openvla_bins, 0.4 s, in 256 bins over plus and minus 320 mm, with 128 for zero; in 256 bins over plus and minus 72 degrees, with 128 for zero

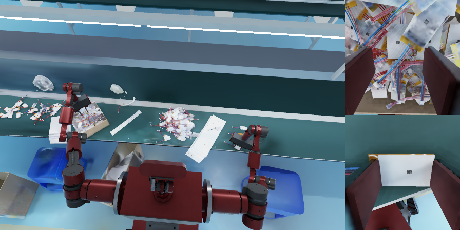R 492 244 1413, 0 54 84, 87 41 -26, 42. L -673 -21 1424, -2 53 85, 79 -51 34, 41. Camera 1335, 1 -53 -84

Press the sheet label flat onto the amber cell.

128 128 128 128 128 128 157 128 128 128 128 128 128 116
